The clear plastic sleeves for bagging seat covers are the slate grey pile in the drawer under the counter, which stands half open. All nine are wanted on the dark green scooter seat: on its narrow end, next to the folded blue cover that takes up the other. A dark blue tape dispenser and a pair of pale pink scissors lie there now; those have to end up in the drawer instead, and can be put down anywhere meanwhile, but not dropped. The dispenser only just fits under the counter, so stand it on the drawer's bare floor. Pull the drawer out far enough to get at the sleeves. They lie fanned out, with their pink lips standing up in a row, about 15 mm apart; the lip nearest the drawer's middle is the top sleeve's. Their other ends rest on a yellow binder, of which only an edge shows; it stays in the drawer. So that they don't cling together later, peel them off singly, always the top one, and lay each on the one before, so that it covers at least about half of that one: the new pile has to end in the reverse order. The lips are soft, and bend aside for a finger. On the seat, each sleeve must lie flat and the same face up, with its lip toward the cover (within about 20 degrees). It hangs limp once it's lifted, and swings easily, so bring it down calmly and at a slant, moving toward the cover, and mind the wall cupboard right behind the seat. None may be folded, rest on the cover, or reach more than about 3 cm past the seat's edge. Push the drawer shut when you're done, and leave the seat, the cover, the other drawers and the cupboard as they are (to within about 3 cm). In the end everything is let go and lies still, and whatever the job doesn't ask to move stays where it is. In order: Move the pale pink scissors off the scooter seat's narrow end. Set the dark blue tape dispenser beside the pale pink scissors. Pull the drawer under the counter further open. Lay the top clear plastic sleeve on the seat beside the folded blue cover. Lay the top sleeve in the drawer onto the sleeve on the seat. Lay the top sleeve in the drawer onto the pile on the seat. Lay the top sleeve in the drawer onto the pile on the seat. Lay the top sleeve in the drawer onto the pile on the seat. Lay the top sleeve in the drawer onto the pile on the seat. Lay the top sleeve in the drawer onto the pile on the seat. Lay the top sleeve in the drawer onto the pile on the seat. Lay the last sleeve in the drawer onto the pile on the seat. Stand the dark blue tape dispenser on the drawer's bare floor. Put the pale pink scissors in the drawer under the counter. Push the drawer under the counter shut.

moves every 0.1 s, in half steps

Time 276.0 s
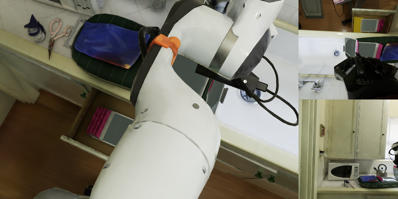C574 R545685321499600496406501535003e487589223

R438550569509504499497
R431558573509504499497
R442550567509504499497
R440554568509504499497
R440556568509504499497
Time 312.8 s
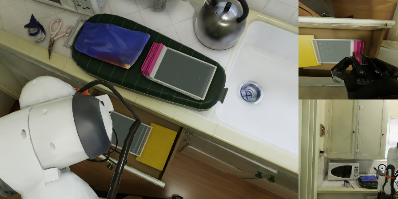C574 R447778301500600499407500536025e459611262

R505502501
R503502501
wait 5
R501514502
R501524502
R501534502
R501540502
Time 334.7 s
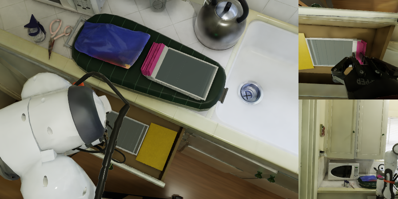C574 R444787302501600500406501534025e454620268

R499504503
hold
hold
hold
hold
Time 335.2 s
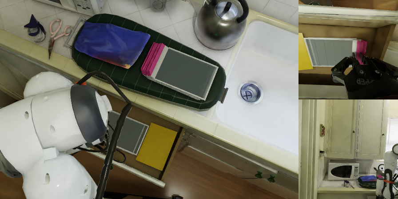C574 R444788303500600500406500534025e455620269

hold
hold
R499498498500500500475
R499498498500500500475
R499498498500500500477
R500498500500500500487
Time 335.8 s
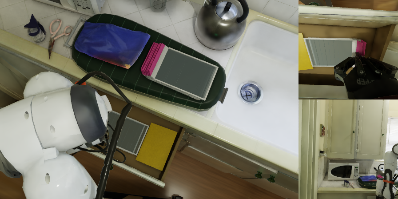C574 R444788303500600500406500534002e455620269

hold
hold
hold
hold
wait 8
R502496499500500500525
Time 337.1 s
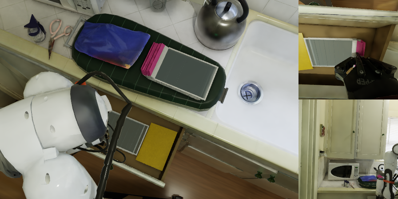C574 R444788303500600500406500534001e455620269

R502496499500500500525
R502478499500500500523
R501460497500500500514
R502444496500500500506
R504434491
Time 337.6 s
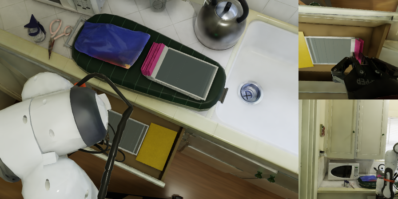C574 R444784304500600502406499534025e456617267

R505446488
R505464485
R505482485
R507494484
R505500485
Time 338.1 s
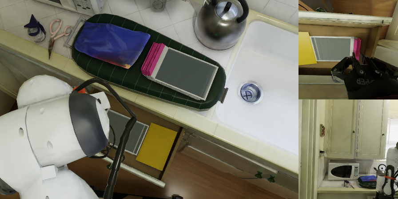C574 R444778304499600502406499534025e457612262

R505500488
R504498491
R502498496
hold
hold
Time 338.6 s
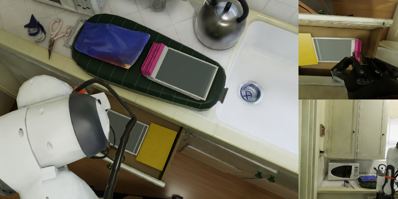C574 R444778303500600500406500534025e457612262

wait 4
R498512501
R497524499500502500500
R497534499
R497542499
R497546502
R494546510503502501500
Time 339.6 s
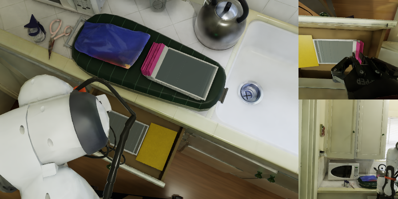C574 R445780301501600498406501535025e457613263

R492544514
R491542517
R491542517504504502500
R490538515
R490534515
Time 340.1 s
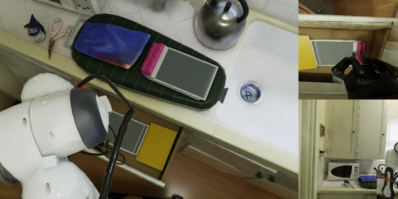C574 R445784301501600498407501536025e456617266

R492528514
R492524514
R495522515
R494520513
R494520513
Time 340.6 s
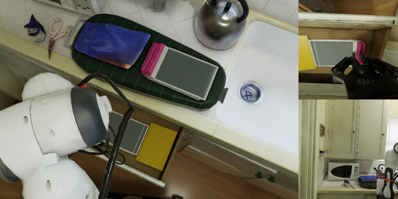C574 R445785301500600499407501536025e456618267

R494520510
R495516507
R499510505
R499504503
hold
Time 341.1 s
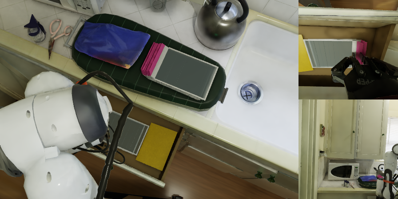C574 R444788302500600500407500536025e455621269

R500494500
R499494498
R499494498
R499494498
R499494498
R499494498
R499494498
R499494498
R501494497500498500475
R501494497500498500475
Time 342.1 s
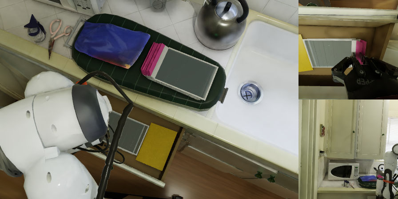C574 R444788303500600500407500537018e455621269

R501496495499500498477
R501498495499500498486
R501498495
R502500496
hold
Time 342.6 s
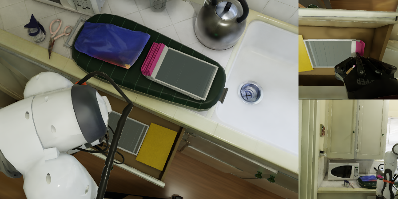C574 R444787302500600500407500537000e455620269

hold
hold
R503500501
hold
hold
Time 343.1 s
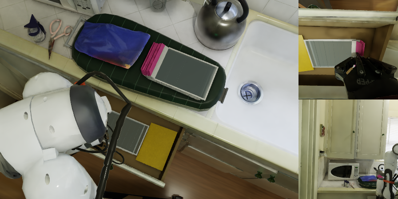C574 R444787302500600500407500537000e455620268

hold
hold
hold
hold
hold
R501500502500500500525
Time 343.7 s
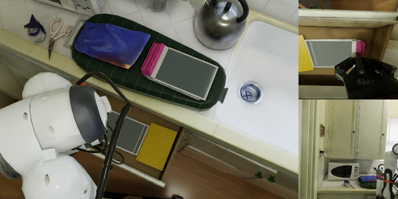C574 R444787302500600500407500537001e455620268

R501498502500500500525
R499484503500500500523
R496468505500498500514
R495454503500498500506
R494444501
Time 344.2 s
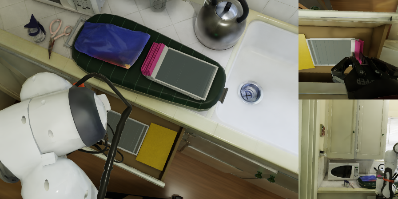C574 R443784303500600500407501537025e455617266

R496456498
R500472496
R503488494
R503498494
R503502494
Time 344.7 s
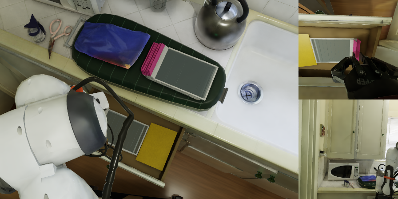C574 R443779303500600500407501536025e456613263

R502502496
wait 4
R500508500
R500516500
R499524503
R499532503
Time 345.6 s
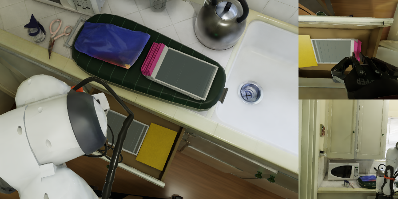C574 R443780302501600499407501536025e456613263

R499530505
R498532508
R497534511
R495532512
R495534515
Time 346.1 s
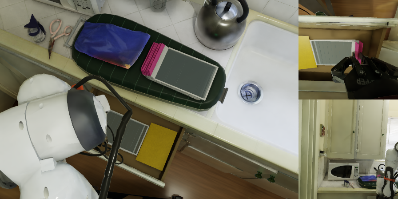C574 R444783301501600498407501536025e456616265

R495536515
R495536515
R495530515
R495526515
R494520513
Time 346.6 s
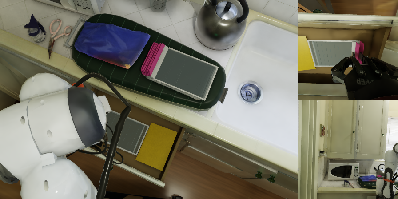C574 R444785301501600498407501536025e455618267

R495518512
R495516512
R495516512
R496516509
R497512506
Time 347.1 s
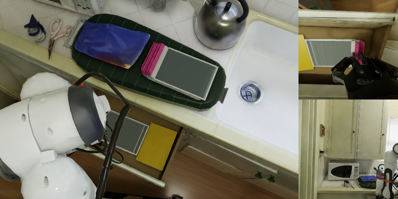C574 R443787303500600499407501536025e454619268

R498508504
hold
hold
R500496500
R500496500
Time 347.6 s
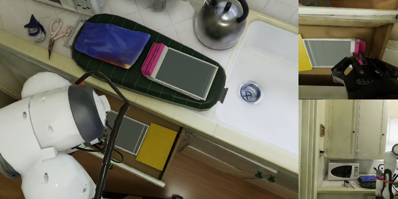C574 R443788303500600500407500536025e454621269

R500496500
R500496500
R502496499
R501496497
R501496497
R501496497
R501496497500500500475
R501496497500500500475
R499496498500500500477
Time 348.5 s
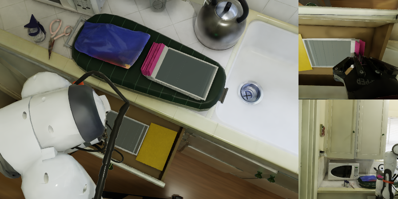C574 R443788303500600500407500536009e454621269

R499496498500500500486
R499496498500500500495
R499496498
R501496497
hold
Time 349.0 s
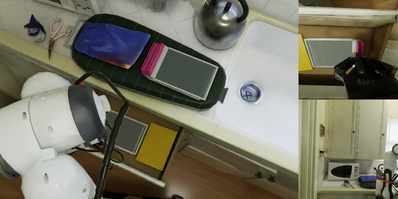C574 R443788303500600500407500536003e454620268

hold
hold
hold
hold
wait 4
R503482498
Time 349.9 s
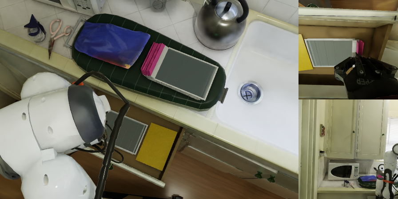C574 R443787303500600500407500536003e455619268

R508464498
R523426491
R537394488
R553374483
R562364480
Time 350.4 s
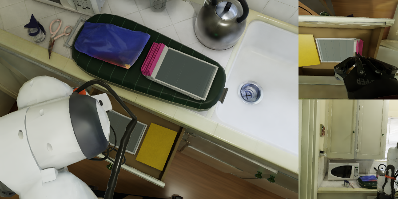C574 R447775302501600500407501536003e459610259

R569362476
R573366474
R573368474
R571370475
R571370475
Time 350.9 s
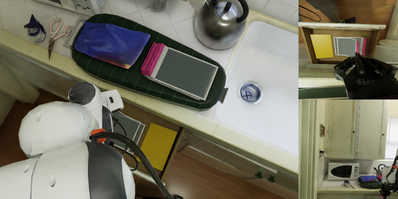C574 R459754298500600499407501537003e470594238

R569370476
R571370475
R572370476
R573370478
R576370479
